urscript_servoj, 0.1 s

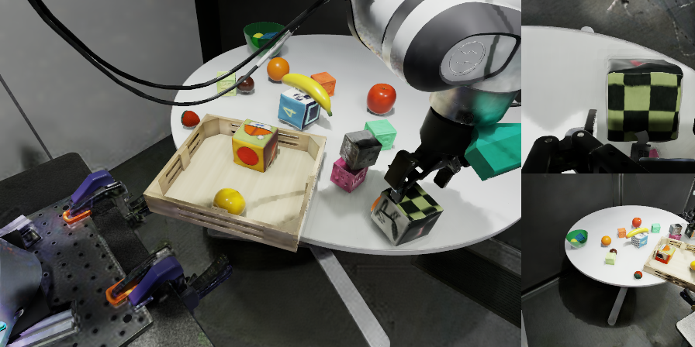R joints -24 40 -3 -102 4 142 -98, 592 -288 98, 0 0 -100, -94 34 0, 88. Camera 156 -381 498, 47 53 -70, 75 -66 0
servoj([-0.4120, 0.6932, -0.0451, -1.7731, 0.0725, 2.4721, -1.7083])
rq_move(0)

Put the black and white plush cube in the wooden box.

servoj([-0.4134, 0.7021, -0.0429, -1.7747, 0.0719, 2.4825, -1.7245])
